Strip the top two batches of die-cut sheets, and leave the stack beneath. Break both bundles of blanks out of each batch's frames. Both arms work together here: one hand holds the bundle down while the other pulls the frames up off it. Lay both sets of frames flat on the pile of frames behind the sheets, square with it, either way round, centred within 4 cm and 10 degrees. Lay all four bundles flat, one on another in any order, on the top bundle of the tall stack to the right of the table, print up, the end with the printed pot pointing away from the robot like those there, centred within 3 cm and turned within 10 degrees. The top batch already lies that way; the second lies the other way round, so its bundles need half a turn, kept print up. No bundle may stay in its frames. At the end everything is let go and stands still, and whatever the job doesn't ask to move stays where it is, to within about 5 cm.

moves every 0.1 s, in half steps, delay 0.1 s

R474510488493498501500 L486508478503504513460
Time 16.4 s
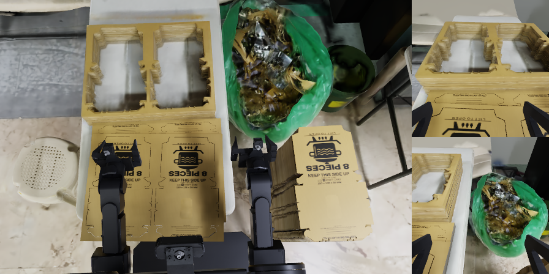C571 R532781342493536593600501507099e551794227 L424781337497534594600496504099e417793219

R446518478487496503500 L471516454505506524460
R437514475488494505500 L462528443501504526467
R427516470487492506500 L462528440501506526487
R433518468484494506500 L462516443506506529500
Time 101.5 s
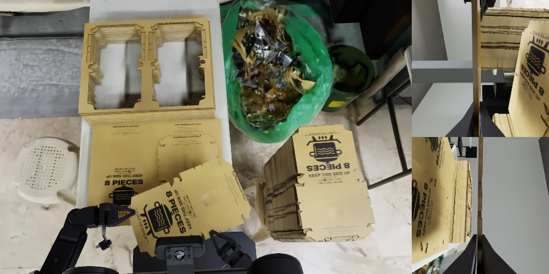C571 R499791266430500571500400500004e599763203 L439792280599499512501600500004e369765204

hold
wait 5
L500500500499500498540
L500500500499500498540
L498500501500500500540
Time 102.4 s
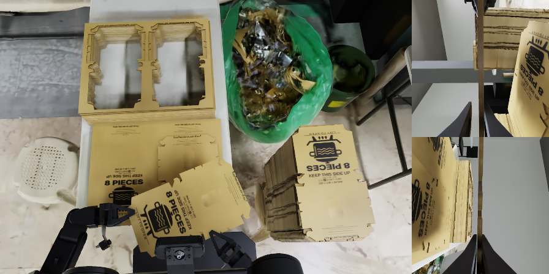C571 R499793266430501571499400501004e598764203 L439792280599500512500600500023e369765204

R500488500 L498500501500500500540
R498484501 L500500500500500500540
R498484501 L500502500500500500539
R500486503 L500502500500500500522
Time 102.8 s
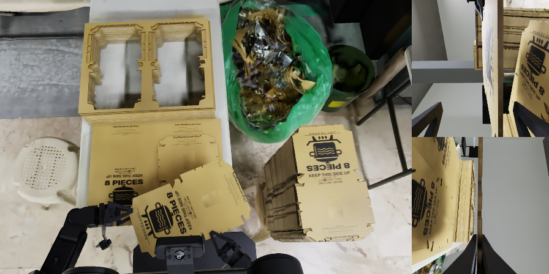C571 R499794265430503571498400501004e598764203 L439791280599500512500600500084e369765204

R500488500 L499502498498498501509
R500494500
hold
hold
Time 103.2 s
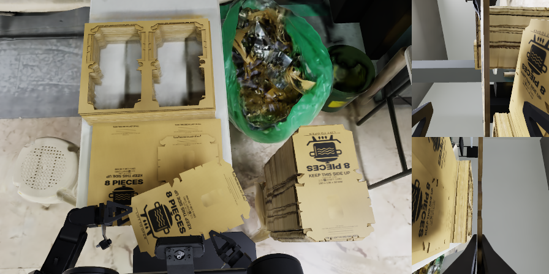C571 R499792266430501571499400500004e598764203 L439791280599499513500600501098e369765204

L469502495
L440502491
L433510492495496504500
R508494503500506500497 L455520488485488510500e461450491
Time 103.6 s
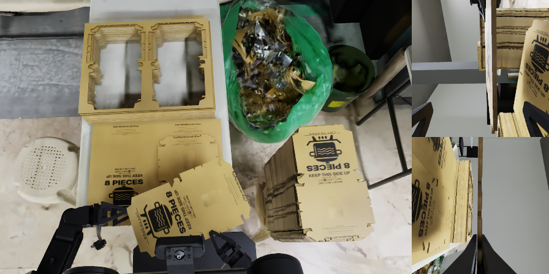C571 R499792266430501571499400500004e598764203 L434789280599498511502600502098e367762204

R518486506502514499497 L483516483479482513500e466448482
R533472508503524500497 L511514467475486517500
R547464512503534500497 L534506468476482515500
R553458518506538500497 L542498469476480515500
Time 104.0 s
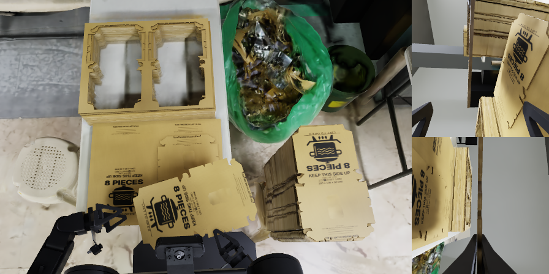C571 R504789267439500580499400500004e598762200 L431794278596510526493599487098e362754200

R550454518505538503497 L539496469477480517500
R550452518505538503497 L540494470479482518500
R551454517507538502497 L543494471477482517500
R551456517505538503497 L543492471479482515500
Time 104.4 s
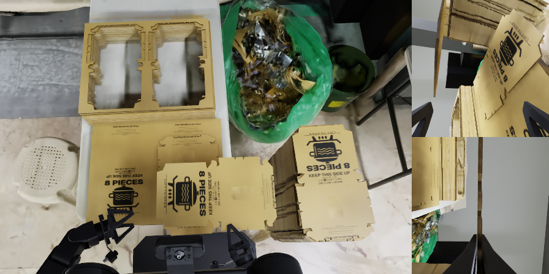C571 R515781271463497593499400496004e597759191 L438796274587528540485593466098e361750194

R551458519504540502497 L545494469479482515500
R553462518504540502497 L546496471479482513500
R554466520504540502497 L549496471481482509500
R554476522503540500497 L547504472490484501500
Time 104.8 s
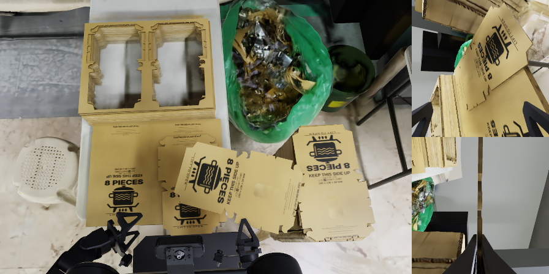C571 R524774274487494599499400494004e593758184 L442797271576546546479585451098e362749191

R554480522501540502497 L545512472496488495500
R555486524501540502497 L532536473505494493500
R556490528500540503497 L523546475514498488500
R556496531500540503497 L508576472514500485500
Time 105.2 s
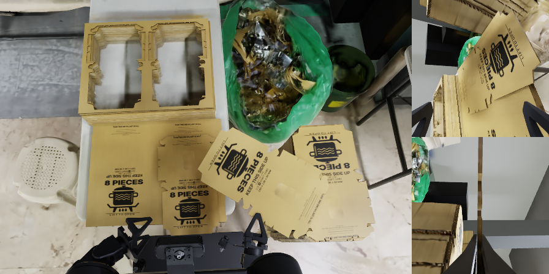C571 R536771278518496598497400496004e584762179 L451797268574541554486587454098e369755185

R557490535504540502497 L504590470517502486500
R557490535503540503497 L499602477512500490500
R556492534503540503497 L500604482508500491500e539544503
R556492534503540503497 L499602490505500496500e537546516
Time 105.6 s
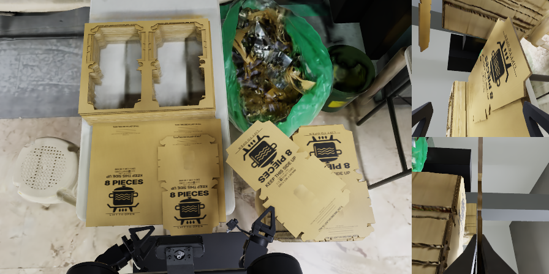C571 R547772284544498590497400499004e575769179 L454809264579522557496595469098e377761181

R557494533503540503497 L499600498503500500500
R557494533501540502497 L507580499502498499500
R557496533500540503497 L516566500499498498500
R557496533501540502497 L525534505499502498500
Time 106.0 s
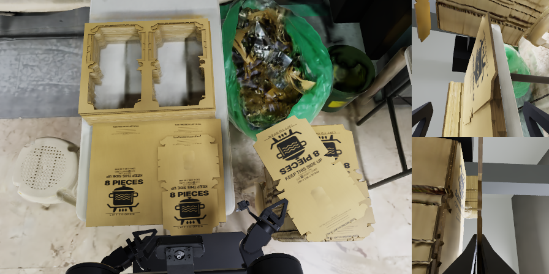C571 R558771289567500574499400501004e565778185 L454823264580516557499597474098e383769184

R556500531501540502497 L533514511
R534506521498524501497 L525502508
R528508521498520501497 L530492511500500497500
R533512517496524501497 L535490512497502497500
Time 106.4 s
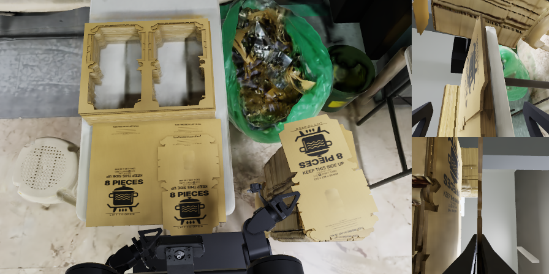C571 R567770293581500558500400500004e557785194 L458826265581517556498596473098e387772186

R535506522498526504497 L539484514
R520504517500514503497 L527484513
R514512507498508504497e469510510 L523490509500500497500
R511520504494506505497e470506502 L522494507
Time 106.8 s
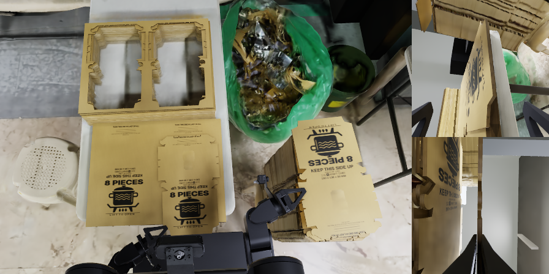C571 R571771296587502549502400501004e553788200 L463825267581517556499596471098e388774187

R510522502494508505497 L525490508499500498500
R509516508497504505497 L523490509
R509516508497504505497 L523488509500502497500
R510516505497504505497 L523492509
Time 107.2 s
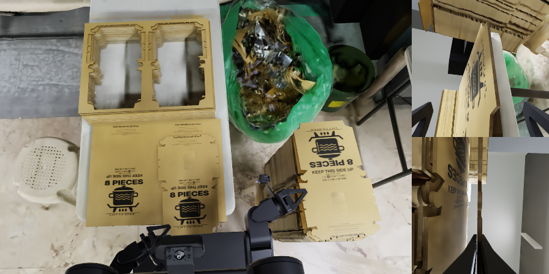C571 R573773296588506546505400503004e550789200 L465824267581518555499595470098e389774187

R508514506497504505497 L521492509
R507510505 L515494505
R505506506 L510496505
R502506506 L508498503
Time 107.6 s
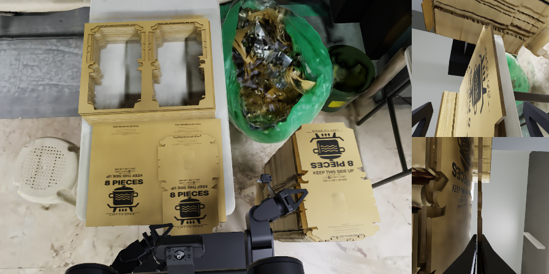C571 R574775296589509545508400505004e549789200 L468823268582518555500595469098e390775188

R502506506 L508498503
R502506506 L507498502
R502506506 L508498503
R503504503 L507498502
R501502502 L504498502
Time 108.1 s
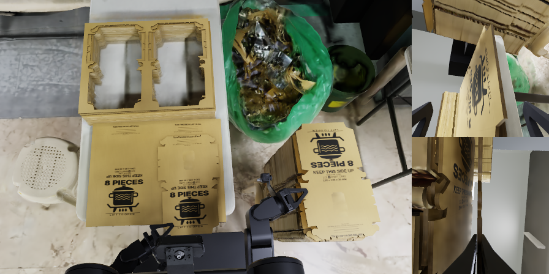C571 R574775296589509544508400505004e549789201 L468823269582517555500595470098e390776188

hold
hold
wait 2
R500500500498500501540 L498508501516502500460
R500500500498500504540 L498518504533502501460
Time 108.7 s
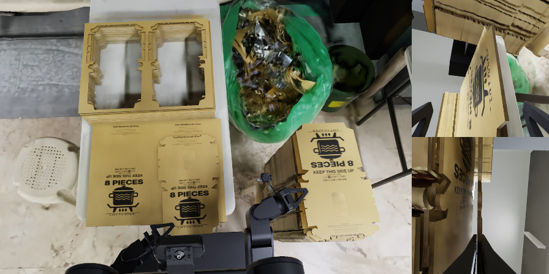C571 R574775297589510544508400505008e548790201 L469822269582515555501596473092e391776188

R499500498493500517538 L495544504531500502460
R500500497487500527517 L493552501530500501460
R500488497491502532505 L491542502518498503460
R500484497489502533500 L490534503503498503467
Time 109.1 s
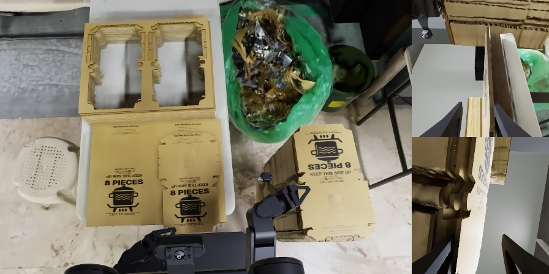C571 R574778297586526543522404514049e545791204 L470825269584500555501600499024e396780192

R484486487492502525500 L493514498500498503486
R470482481499502514500 L493506501
R449500475498494507500 L494502502
R441506477503490503500 L493500504
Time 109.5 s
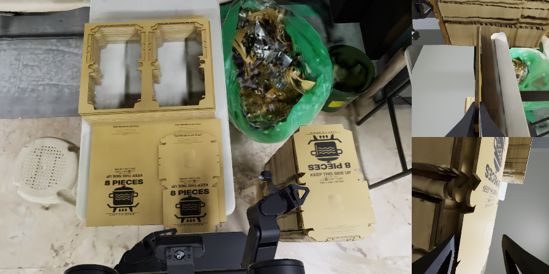C571 R571776295582541540536409519049e538793209 L470828269584500555500600500004e397782193

R443518480503476500500 L493496504
R451528489503466500500e560472422 L494492502
R464528492503462497500e589468429 L493462498
R470526502505456493500 L486434493
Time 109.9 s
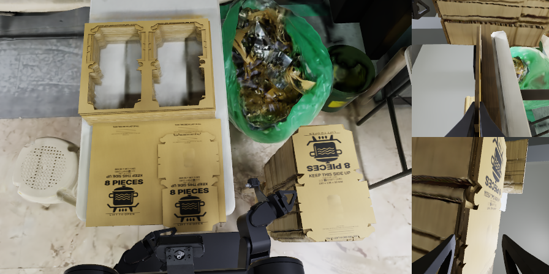C571 R561776294575538555537408514049e539790199 L470827270583501556499600499004e397781192

R480526496498474494500 L487442488
R479532494495478497500 L474440482506504498496
R474526501502472499500 L466436482
R478532493498472494500 L460428479
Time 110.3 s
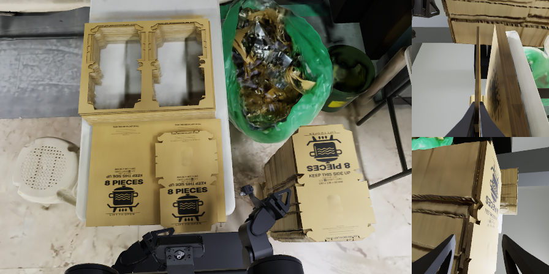C571 R557777296563532571533407513049e551785191 L467818269583501556500600498004e393777188

R477538491498472494500e566464467 L461430473
R473534497502468496500e570464474 L465428475
R478536496498470494500 L468434478504504499496
R475540492496468495500 L466438476504504499496e445448492
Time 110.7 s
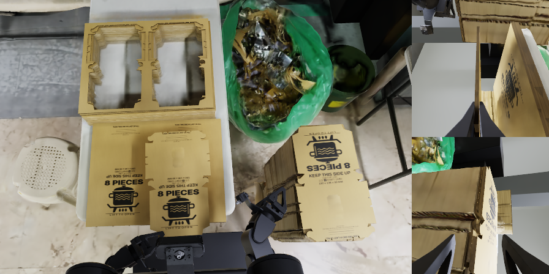C571 R553779297549525583528405512049e561780186 L460807264583501556499600499004e384768183

R468538496503462497500 L463438476
R468544491503460495500 L464448470
R467552486499460493500 L471458472503504497496
R463548482498460494500 L476470478
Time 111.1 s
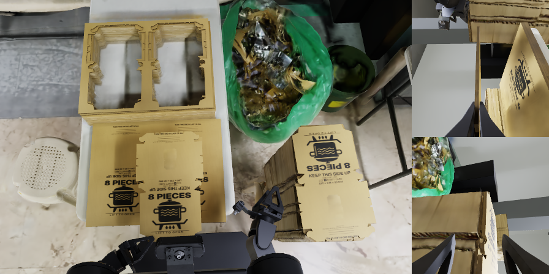C571 R548780298531517594525404509049e570775184 L454799261584501555499600500004e376760181

R463542479499460493500 L476478481
R460542469499458493500 L476480481500504500496
R459542461498458494500 L477480480
R457540453496458493500 L476480478
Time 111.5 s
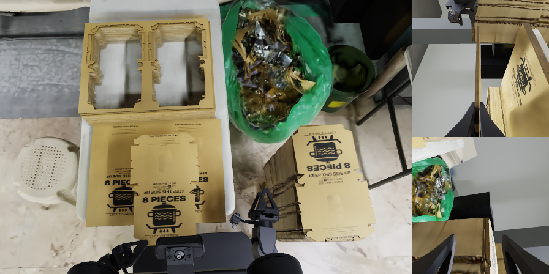C571 R540783297500508600520402508049e580768184 L449796257584500554500600500004e372754180

R454536450496458493500 L477480480
R453534448495458491500 L477482480500504500496
R453534445497458490500 L476482481
R452530444498458491500 L476482481
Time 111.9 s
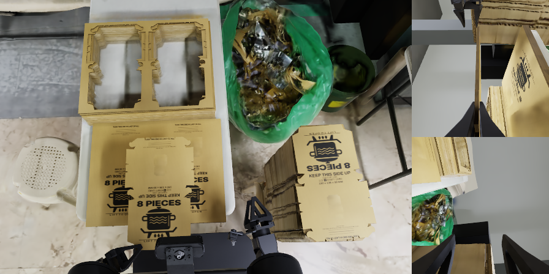C571 R530784290473503596514401507049e589762185 L445794254585500553500600500004e369749179

R453534443496460493500 L476482481
R453532443496458493500 L477484480500506500496
R455532441496458493500 L479486481500508500496
R456530443498458491500 L480488486501514502496
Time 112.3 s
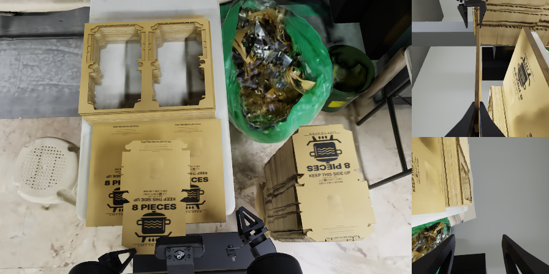C571 R520785282447500585510401506049e595759189 L441791250586499552501600500004e366745179

R454528447499458493500 L481492487500518500496
R456524448501458492500 L484496490498524501496
R456520456503460492500 L488500495500528503496
R459518456502462493500 L493498504501532502496
